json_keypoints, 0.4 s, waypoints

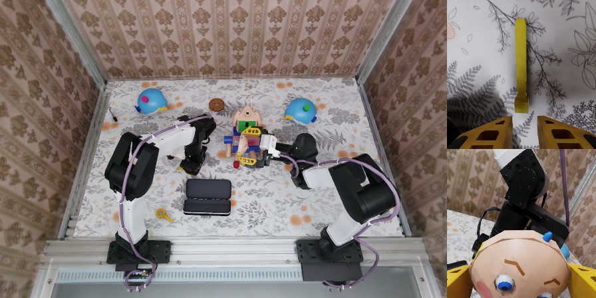R 280 -34 210, 18 98 7, 91 -19 37, 70. L 288 136 32, -8 7 -99, 95 -29 -9, 17. Camera -154 6 958, 49 2 -87, 0 -100 -3
{"right": {"points": [257.9, -152.0, 202.3, 238.8, -25.6, 193.4, 320.3, -42.9, 227.0]}, "left": {"points": [296.7, 127.1, 151.2, 305.2, 130.3, 30.2, 270.1, 141.1, 33.6]}}

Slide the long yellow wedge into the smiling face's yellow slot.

{"right": {"points": [257.9, -152.0, 202.3, 257.3, -29.6, 201.0, 301.8, -39.0, 219.3]}, "left": {"points": [294.2, 128.8, 143.3, 303.3, 131.4, 22.2, 268.6, 142.6, 25.4]}}
